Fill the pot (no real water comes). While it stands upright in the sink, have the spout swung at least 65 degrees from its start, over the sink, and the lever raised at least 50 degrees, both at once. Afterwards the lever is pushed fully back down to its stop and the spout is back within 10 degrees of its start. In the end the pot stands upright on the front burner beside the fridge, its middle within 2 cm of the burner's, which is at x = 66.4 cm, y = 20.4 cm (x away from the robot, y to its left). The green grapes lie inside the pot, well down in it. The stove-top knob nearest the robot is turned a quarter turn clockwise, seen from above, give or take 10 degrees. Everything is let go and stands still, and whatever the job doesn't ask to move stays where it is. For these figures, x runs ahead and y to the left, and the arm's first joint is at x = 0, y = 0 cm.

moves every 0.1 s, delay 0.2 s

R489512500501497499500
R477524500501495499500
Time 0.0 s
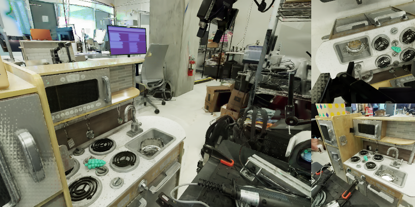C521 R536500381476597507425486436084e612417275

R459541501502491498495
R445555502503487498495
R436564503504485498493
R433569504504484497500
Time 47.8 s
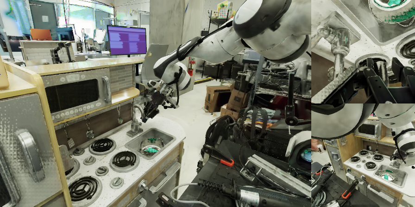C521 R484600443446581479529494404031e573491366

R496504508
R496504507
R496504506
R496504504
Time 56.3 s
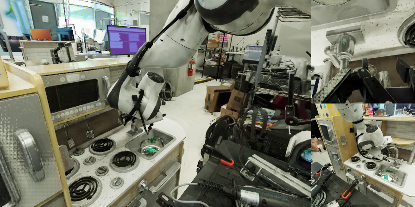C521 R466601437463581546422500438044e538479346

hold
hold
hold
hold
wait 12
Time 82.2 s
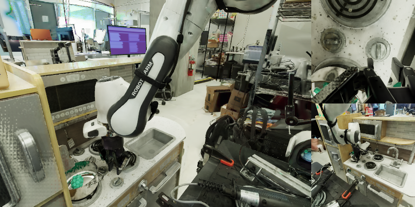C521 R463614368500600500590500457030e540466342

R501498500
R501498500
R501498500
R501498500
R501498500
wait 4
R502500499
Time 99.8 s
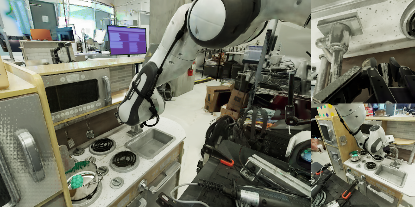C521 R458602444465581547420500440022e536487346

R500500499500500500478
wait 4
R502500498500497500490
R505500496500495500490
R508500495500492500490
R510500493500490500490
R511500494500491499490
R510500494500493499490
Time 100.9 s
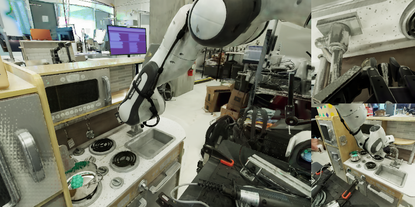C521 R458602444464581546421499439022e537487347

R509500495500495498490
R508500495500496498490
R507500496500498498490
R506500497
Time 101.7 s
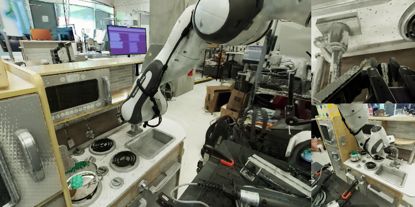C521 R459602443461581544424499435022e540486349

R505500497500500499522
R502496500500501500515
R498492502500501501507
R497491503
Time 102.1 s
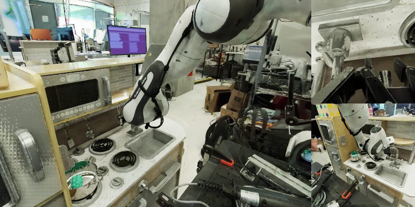C521 R461604441462582543425500434041e541485349

R497494503
R498498501
hold
R500503500
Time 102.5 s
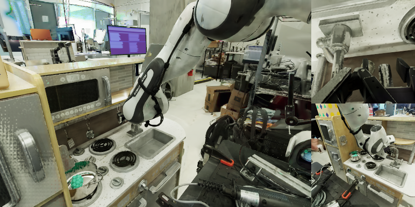C521 R460602442462581544425500434044e541484349

R500503500
R499502500
R506501493
R511500487
R515499483
R513496486
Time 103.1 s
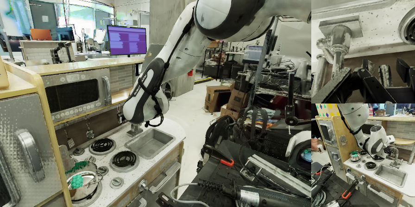C521 R461602442462582544425500434044e541484349

R512494487
R511492488
R511492489
R510493490
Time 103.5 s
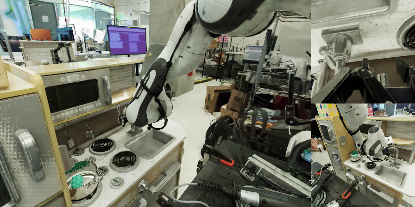C521 R464603438462582543425500434044e541481349

R510494490
R509494491
R508494491
R507494493
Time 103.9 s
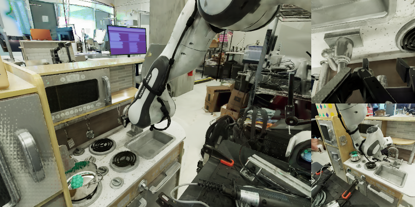C521 R467602435462582543425500434044e542478349

R504494495
R502495497
R501495499
R500495499
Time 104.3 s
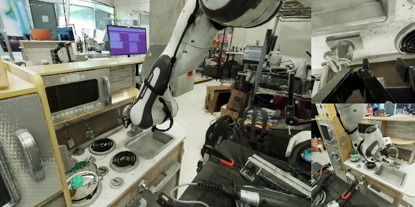C521 R469602433462582543425500434044e542476348

R500495500
R500496500
R500498500
hold
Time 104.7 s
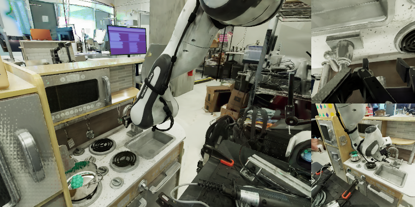C521 R469602433462582544425500434044e542475348

hold
hold
hold
hold
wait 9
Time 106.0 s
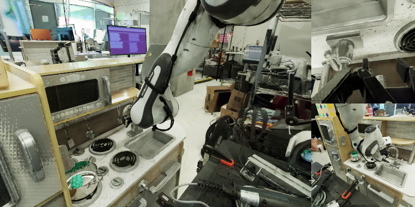C521 R469601433462581544424499435044e542475348

done
